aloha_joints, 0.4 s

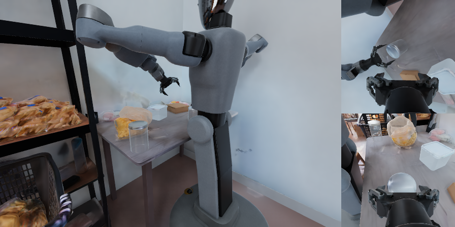R joints -40 -14 -33 127 45 6 -29, 247 -202 105, 18 69 -70, 97 -26 0, 102. L joints 133 34 -95 -126 45 -31 8, 323 -47 235, 2 -76 -65, 60 53 -60, 103. Camera -383 712 397, 67 -68 -30, -72 -70 0
[2.329, 0.589, -1.665, -2.199, 0.780, -0.537, 0.143, 1.00, -0.701, -0.251, -0.570, 2.214, 0.790, 0.112, -0.503, 0.99]

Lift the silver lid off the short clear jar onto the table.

[2.329, 0.589, -1.665, -2.199, 0.780, -0.537, 0.143, 1.00, -0.706, -0.226, -0.569, 2.213, 0.778, 0.096, -0.492, 1.00]
